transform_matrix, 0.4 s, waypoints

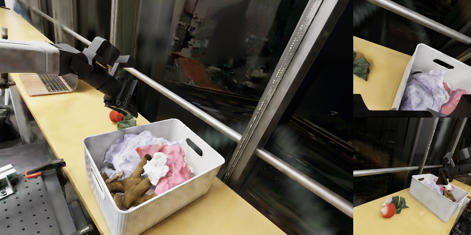R 548 96 229, 80 2 -59, 27 -90 33, 50. Camera 281 -387 560, 62 62 -49, 77 -60 22
matrix: 0.531 0.267 0.805 0.548 0.428 -0.904 0.017 0.096 0.732 0.335 -0.594 0.229; gripper: 0.050

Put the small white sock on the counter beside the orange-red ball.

matrix: 0.693 -0.139 0.708 0.526 -0.071 -0.990 -0.124 -0.043 0.718 0.036 -0.695 0.227; gripper: 0.055
